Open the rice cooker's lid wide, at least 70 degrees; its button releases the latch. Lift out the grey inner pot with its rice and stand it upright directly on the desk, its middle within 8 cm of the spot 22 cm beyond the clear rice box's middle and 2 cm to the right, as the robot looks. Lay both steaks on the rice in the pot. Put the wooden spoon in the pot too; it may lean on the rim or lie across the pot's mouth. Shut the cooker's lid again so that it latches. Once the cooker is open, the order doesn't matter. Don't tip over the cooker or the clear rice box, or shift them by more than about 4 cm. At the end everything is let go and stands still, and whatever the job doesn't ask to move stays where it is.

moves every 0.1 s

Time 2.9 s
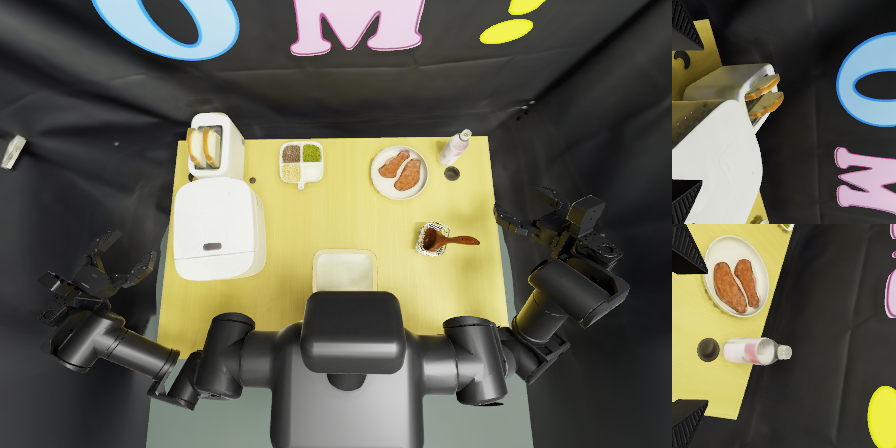C579 R609687307466559573591502541108e608697205 L362690280546529584588501452108e400701187

L502499503500501501500e499500502
L508495510502504504500e496499506
L517488521504509508500e491498512
L526482531506513512500e486496519
L535477538508516516500e483495525
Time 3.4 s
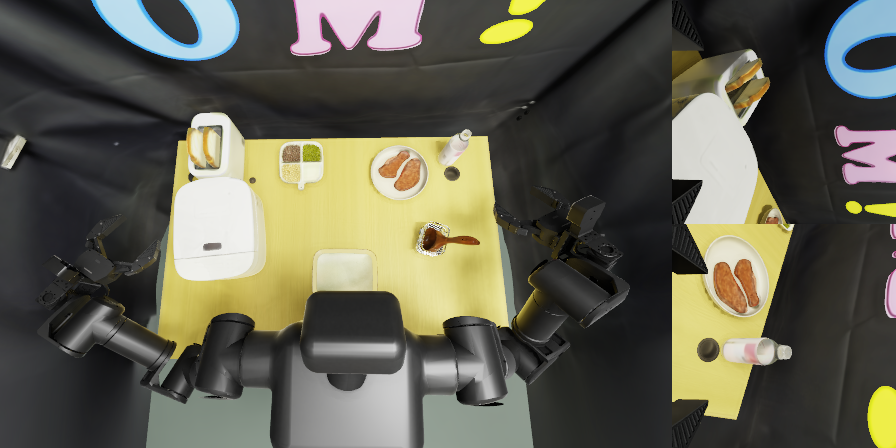C579 R609687307466559573591502541108e608697205 L370684290553530579579516441108e395699192

L543474541510519520500e481492529
L551471541512522523500e479488533
L558470538513525526500e477484536
L564471532514526528500e477479537
L567474525515528530500e477475536
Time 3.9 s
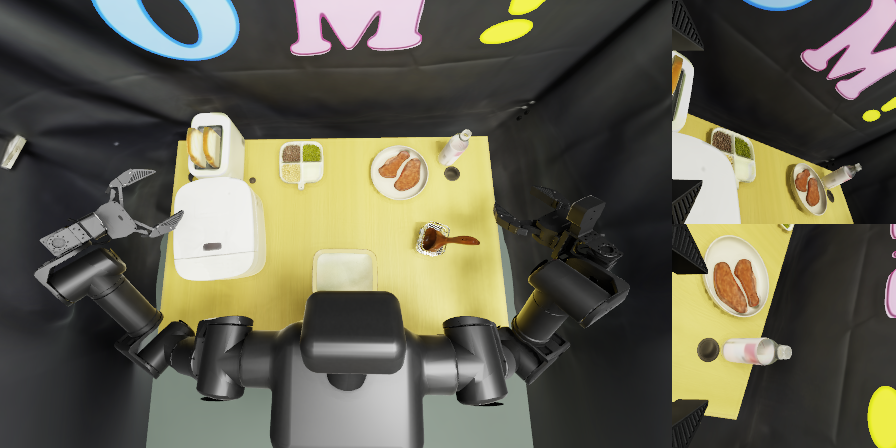C579 R609687307466559573591502541108e608697205 L398670308566543561532558425108e384691209

L567480517515529531500e477470535
L563487508515529532500e478465532
L557496500515530533500e480462528
L548504492514530534500e482459524
L536512486512529533500e484457518
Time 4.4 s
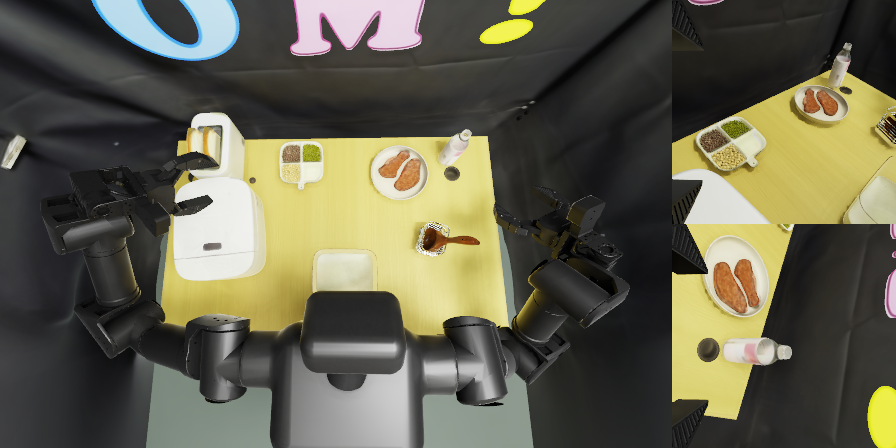C579 R609687307466559573591502541108e608697205 L424666310562566542460573444108e374674223

L523518481510528532500e486456512
L509523478508526530500e488456506
L497525475506525529500e490456500
L486525472503523527500e492458496
L477523470500520525500e494461492
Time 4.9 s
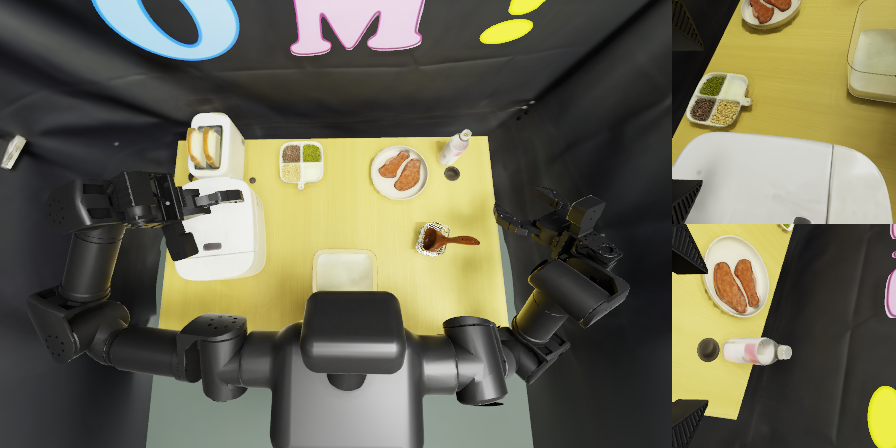C579 R609687307466559573591502541108e608697205 L427677298535589529410540485108e368652225

L471521470499518522500e496464488
L467519470498516519500e497468485
L466514470496513516500e499474484
L469512472496510514500e500478485
L473510474496508511500e500482485
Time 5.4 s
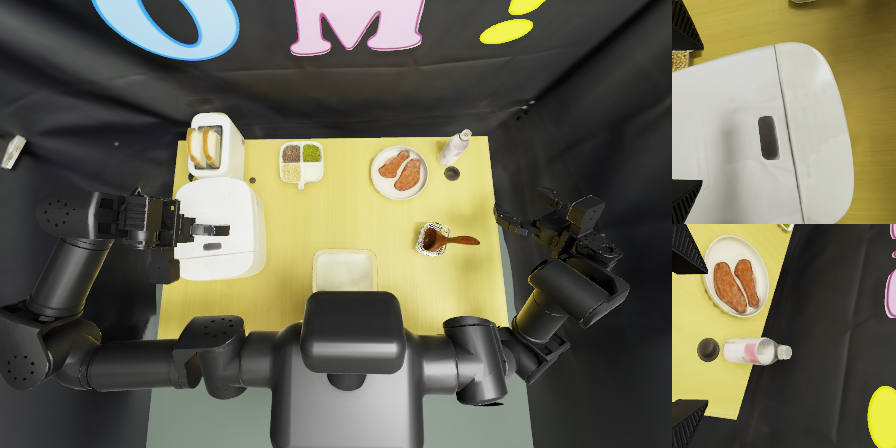C579 R609687307466559573591502541108e608697205 L410687281508598518401506511108e367635217

L478506478496507508500e501486487
L484504484497505505500e501490491
L490503490498502503500e500495494
L497501496e500498497
hold
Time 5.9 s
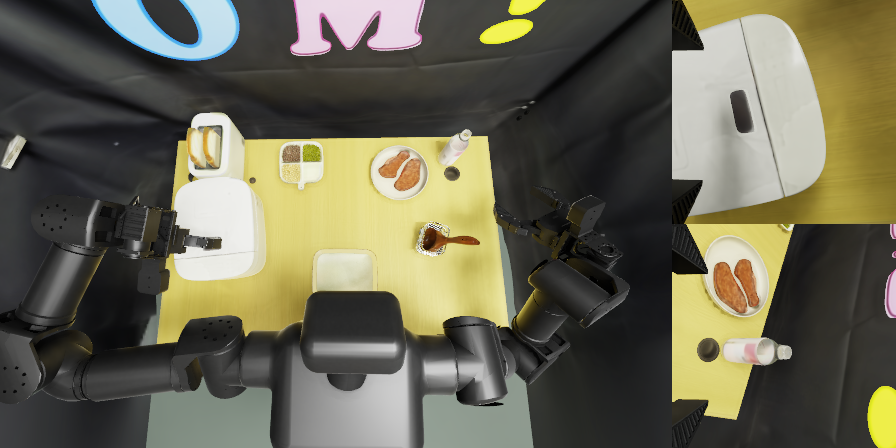C579 R609687307466559573591502541108e608697205 L404688276502599514401500516108e367632214

hold
hold
hold
L500505499500500500460
L500509499500500500460
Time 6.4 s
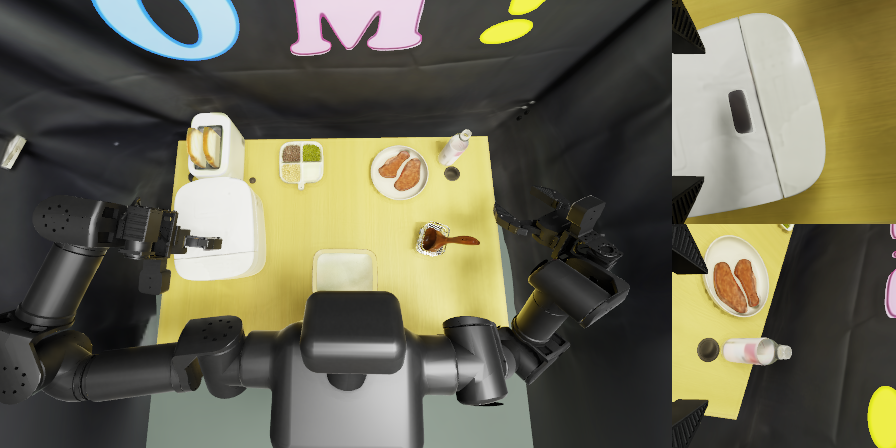C579 R609687307466559573591502541108e608697205 L404690276502599514401500516096e367632213

L501510499500500500460
L501511499500500500460
L501511499500500500460
L501511499500500500460
L501511499500500500460
